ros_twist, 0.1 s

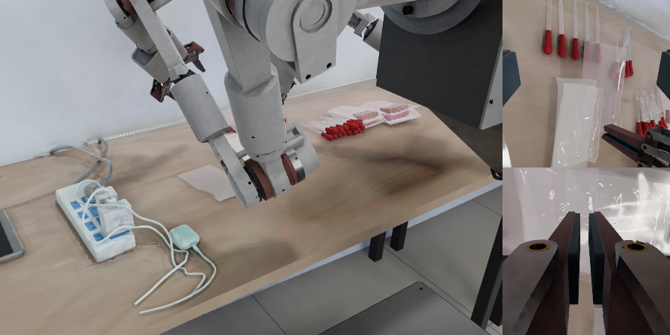R 500 46 80, 27 10 -96, -96 1 -27, 5. L 574 187 179, 47 -57 -67, 1 -75 66, 77. Camera -372 612 569, 74 -45 -50, -53 -85 -1

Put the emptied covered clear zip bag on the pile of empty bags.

right_twist: {linear: {x: -0.190, y: 0.041, z: 0.035}, angular: {x: -0.30, y: 0.68, z: -0.08}}
right_gripper: {position: 0.000}
left_twist: {linear: {x: 0.000, y: 0.000, z: 0.000}, angular: {x: 0.00, y: 0.00, z: 0.00}}
left_gripper: {position: 0.078}
